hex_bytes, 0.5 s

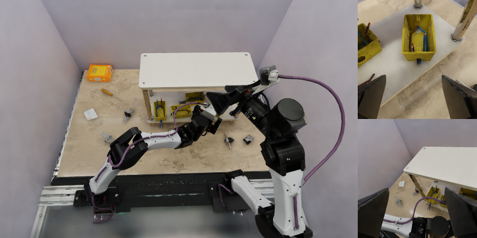R 139 469 373, -59 -6 80, 74 35 57, 86. L 177 858 509, 54 26 80, 83 2 -56, 86. Camera 983, 2 87 50, 100 -3 0

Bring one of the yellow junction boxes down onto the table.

8008008008008008000007708078A68148067FA000
